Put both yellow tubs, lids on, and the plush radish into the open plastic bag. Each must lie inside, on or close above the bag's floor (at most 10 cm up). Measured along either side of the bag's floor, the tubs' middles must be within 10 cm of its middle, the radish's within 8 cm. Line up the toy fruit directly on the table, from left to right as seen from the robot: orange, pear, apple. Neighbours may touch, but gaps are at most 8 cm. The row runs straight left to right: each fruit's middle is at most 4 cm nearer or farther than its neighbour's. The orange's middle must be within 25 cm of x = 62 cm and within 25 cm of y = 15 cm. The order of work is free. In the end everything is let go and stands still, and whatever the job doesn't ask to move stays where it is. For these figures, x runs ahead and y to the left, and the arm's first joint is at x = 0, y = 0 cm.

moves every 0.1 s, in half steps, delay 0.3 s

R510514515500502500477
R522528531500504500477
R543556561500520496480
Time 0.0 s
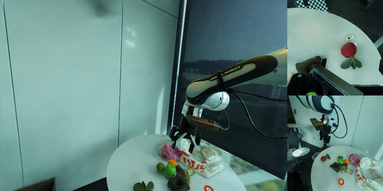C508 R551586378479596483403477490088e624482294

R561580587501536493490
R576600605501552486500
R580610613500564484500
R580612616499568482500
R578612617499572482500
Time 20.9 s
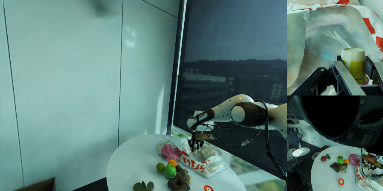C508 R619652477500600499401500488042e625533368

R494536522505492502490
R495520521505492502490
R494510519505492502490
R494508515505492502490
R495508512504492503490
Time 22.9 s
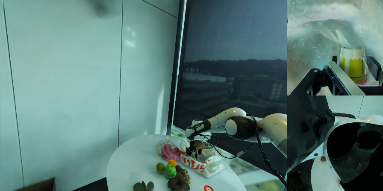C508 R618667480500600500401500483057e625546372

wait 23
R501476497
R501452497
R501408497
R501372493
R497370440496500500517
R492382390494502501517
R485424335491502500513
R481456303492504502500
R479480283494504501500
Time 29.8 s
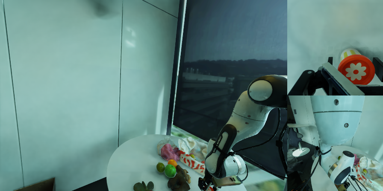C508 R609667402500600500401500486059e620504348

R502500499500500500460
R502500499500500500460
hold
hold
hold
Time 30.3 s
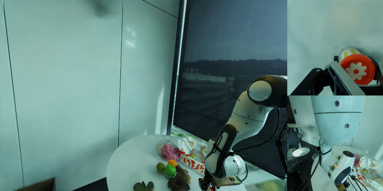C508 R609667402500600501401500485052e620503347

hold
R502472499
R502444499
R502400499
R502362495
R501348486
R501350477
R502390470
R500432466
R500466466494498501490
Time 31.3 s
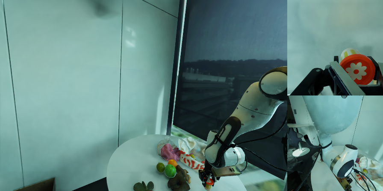C508 R609651406501600502401501486052e622496338

R500484470494498501490
R498488476495498503490
R497486479
R499484485
R500484488
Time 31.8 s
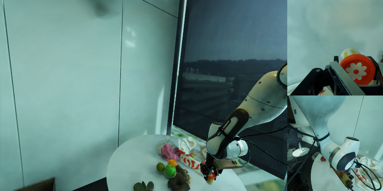C508 R609644404501600502401501487052e623491329

R501488493
R501492497
hold
hold
R499504503
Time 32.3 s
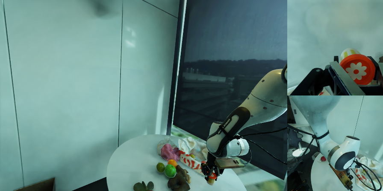C508 R609642402500600500401500486052e623490327

R499504503
R499504503
R499504503
R499504503
R499504503
R499504503
R499504503
R499504503
R499504503
R499504503
R499502503
R500502504
R504490523
R506478540
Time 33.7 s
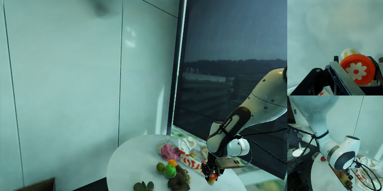C508 R609642401500600500401500486052e623489327

R518474579
R527476608
R535486638
R540498656
R540510665
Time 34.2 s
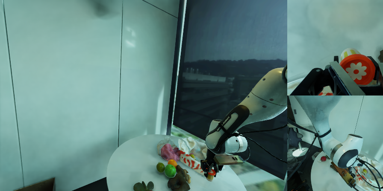C508 R611638409500600502401500486052e624491329

R539516670
R537520671
R536520674
R535540668
R535558663
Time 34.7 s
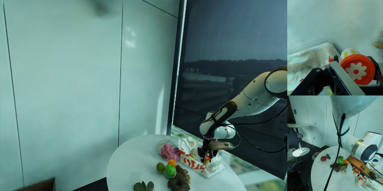C508 R618636438499600502401500487052e626500343

R525596621
R515628581
R505632543
R500620525
R501588522
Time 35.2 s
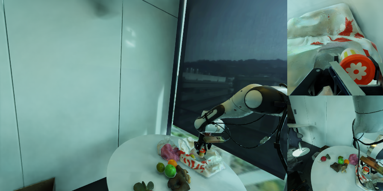C508 R624645462499600501401499487052e628516359

R501560522503496496490
R502536520504496495490
R501524518504496495490
R501516515504496495490
R502514512504496495490
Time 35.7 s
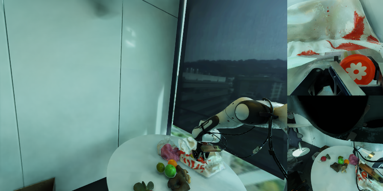C508 R624663463498600498401498487052e629529367

R501512511504496495490
R502512508504498495490
R502510508504498495490
R502508508504498495490
R502508508503498494515
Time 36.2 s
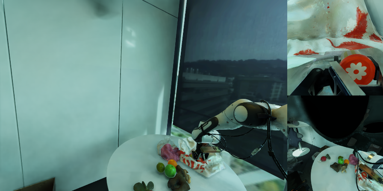C508 R624664464498600499401498487052e629531368

R502508508503498494515
R501506506502498495515
R500504504503498496509
R502504504
R503502501
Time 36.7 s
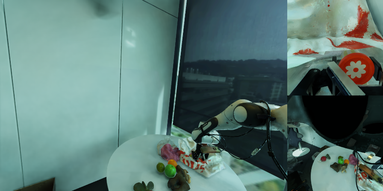C508 R624665465499600500401499486066e628531368

R504502498
hold
hold
hold
hold
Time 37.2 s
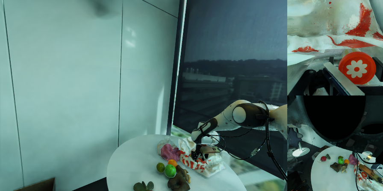C508 R624666465500600501401500485067e628532368

hold
hold
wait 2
R499474498
R499448498
R498400496
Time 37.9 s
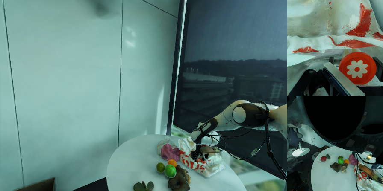C508 R624666465500600501401500486067e628530367

R495358491
R457362451494502501521
R416382409491506500521
R378426373491510500518
R358464354491512500508
R357486348493514499500
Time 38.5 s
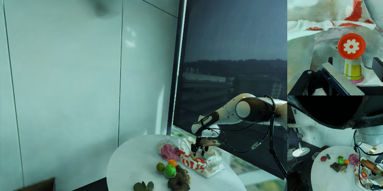C508 R621648467500600504401500487079e626522363

R363494354497516499500
R370494359497518499500
R375490363499518498500
R377488367500518500500
R377486371500518500500
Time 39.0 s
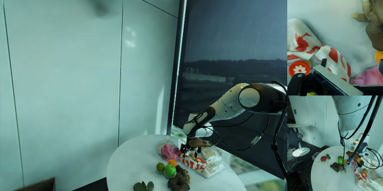C508 R591646445500600500400500496088e615510353

R375488372500518500500
R377488376500518500500
R375490377500518500500
R377490380500518500500
R378490382500518500500
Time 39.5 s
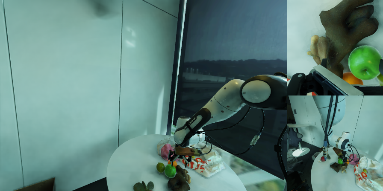C508 R564647423500600500400500508088e605505345

R377490385500516500500
R383494391500516500500
R388496395500516500500
R406506412500512500500
R422514429499510498500
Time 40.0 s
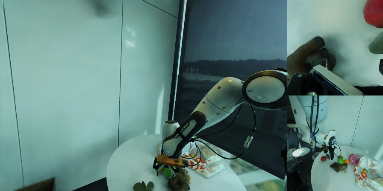C508 R537647402500600500402500518088e595503337

R450526454
R469534476
R485528494
R493518504e483512502
R498508508
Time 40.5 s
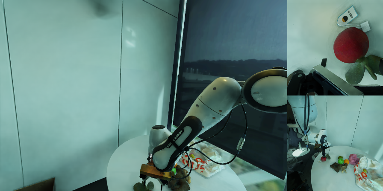C508 R522649387500600499403500524088e588504333

R497502506
R495500503
R494500501
R496500500
hold
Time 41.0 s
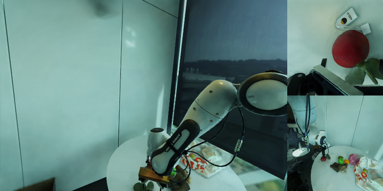C508 R521652388501600500403501524088e586505333

hold
hold
hold
hold
hold
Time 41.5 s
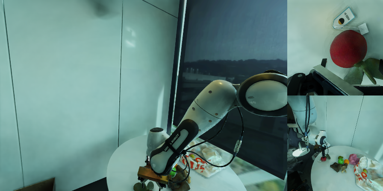C508 R521652388500600500403500525088e586506333

hold
hold
R502514495
R501530490
R500550491
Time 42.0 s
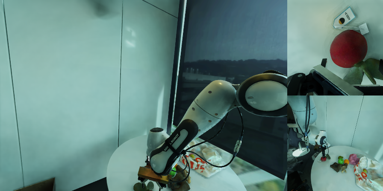C508 R521652388500600500403500524088e585506334

R497562495
R494564501
R492560507
R490546508
R490532508505500504500
R490520508505500504500
